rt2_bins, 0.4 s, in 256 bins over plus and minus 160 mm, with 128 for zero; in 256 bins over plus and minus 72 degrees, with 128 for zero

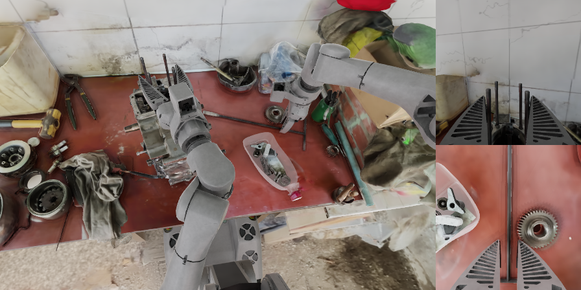R 566 -264 28, 0 0 -100, 94 -34 0, 33. L 589 157 310, 94 30 -14, 30 -95 0, 88. Camera 109 116 830, 45 -13 -88, -15 -99 8

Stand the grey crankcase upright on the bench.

0 128 128 128 128 128 128 186 127 122 128 128 128 97 153
